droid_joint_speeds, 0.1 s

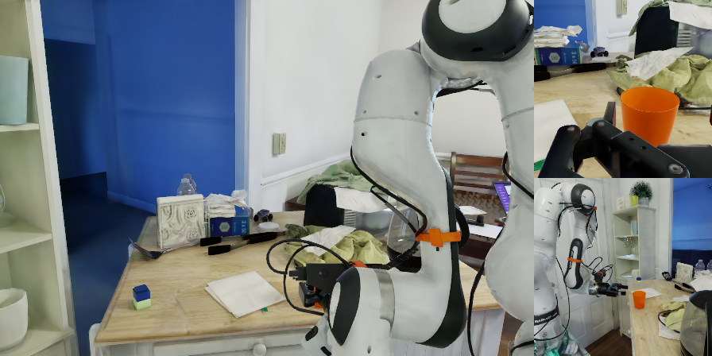R joints -36 21 49 -166 -115 79 -6, 390 -141 103, 58 -82 -5, -82 -58 1, 88. Camera 85 557 493, 56 -80 -22, -82 -57 2

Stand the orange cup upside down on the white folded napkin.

[0.16, 0.48, -0.49, 0.25, -0.39, -0.21, 0.07, 0.00]
